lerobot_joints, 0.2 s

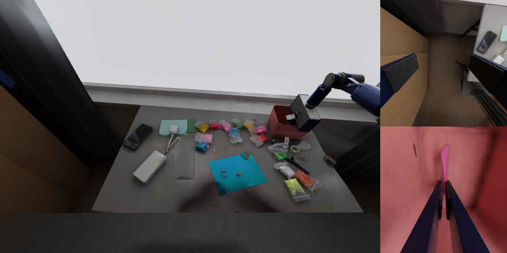R joints -12 62 3 -22 88 75 -90, 633 -516 33, 7 -1 -100, 99 -12 8, 4. L joints -166 -56 106 -74 -41 133 -5, 531 593 376, 18 0 -98, -1 -100 0, 86. Torso joints 478. Base. Head 0 49. Camera 117 -2 646, 66 0 -75, 0 -100 0
{"right_j1.pos": -12.3, "right_j2.pos": 61.5, "right_j3.pos": 3.4, "right_j4.pos": -21.8, "right_j5.pos": 88.1, "right_j6.pos": 74.8, "right_j7.pos": -90.1, "right_grip.pos": 5, "left_j1.pos": -165.7, "left_j2.pos": -56.4, "left_j3.pos": 106.3, "left_j4.pos": -74.4, "left_j5.pos": -40.6, "left_j6.pos": 133.0, "left_j7.pos": -5.4, "left_grip.pos": 100, "t1.pos": 478.3, "forward.pos": 0.0, "left.pos": 0.0, "turn_left.pos": 0.0, "pan.pos": 0.0, "tilt.pos": 48.6}

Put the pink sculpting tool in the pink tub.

{"right_j1.pos": -12.3, "right_j2.pos": 61.5, "right_j3.pos": 3.5, "right_j4.pos": -21.7, "right_j5.pos": 88.1, "right_j6.pos": 74.6, "right_j7.pos": -90.1, "right_grip.pos": 36, "left_j1.pos": -165.7, "left_j2.pos": -56.4, "left_j3.pos": 106.3, "left_j4.pos": -74.4, "left_j5.pos": -40.6, "left_j6.pos": 133.0, "left_j7.pos": -5.4, "left_grip.pos": 100, "t1.pos": 478.3, "forward.pos": 0.0, "left.pos": 0.0, "turn_left.pos": 0.0, "pan.pos": 0.0, "tilt.pos": 48.5}
